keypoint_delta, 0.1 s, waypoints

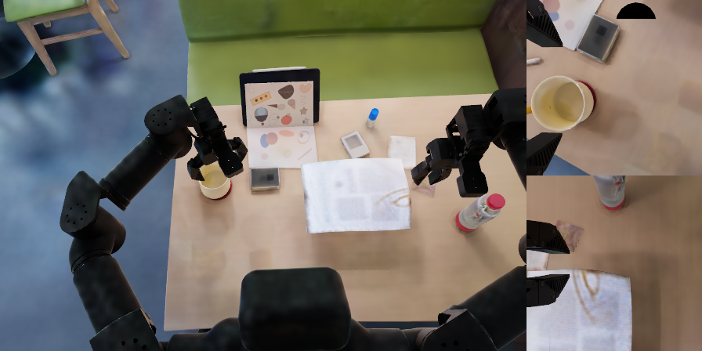R 416 981 411, 0 100 -1, -100 0 -4, 29. L -128 1038 464, 4 100 0, -88 4 -47, 108. Camera 1175, -1 92 40, 100 1 0

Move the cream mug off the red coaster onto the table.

R503493500505499500496499500 L477507508498495494482504504
